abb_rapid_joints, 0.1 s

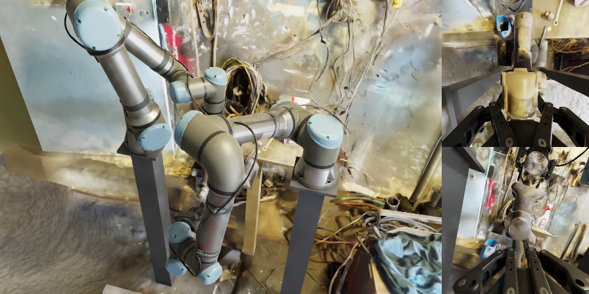R joints 56 -161 -94 -103 58 160, -79 55 19, 100 -4 0, -4 -94 33, 21. L joints -139 -75 -155 -44 91 -48, 56 72 205, 0 3 -100, -2 -100 -3, 74. Camera -1098 -297 1243, 73 21 -66, 28 -96 0
T_ROB_R: MoveAbsJ [55.9,-161.4,-93.6,-103.3,57.8,159.5], vmax, fine, tool0;
T_ROB_R: g_MoveTo 20.7;
T_ROB_L: MoveAbsJ [-138.6,-75.2,-154.6,-43.6,90.8,-47.9], vmax, fine, tool0;
T_ROB_L: g_MoveTo 74.1;

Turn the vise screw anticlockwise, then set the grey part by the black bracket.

T_ROB_R: MoveAbsJ [57.3,-159.0,-96.5,-102.7,60.7,129.1], vmax, fine, tool0;
T_ROB_R: g_MoveTo 19.9;
T_ROB_L: g_MoveTo 34.1;
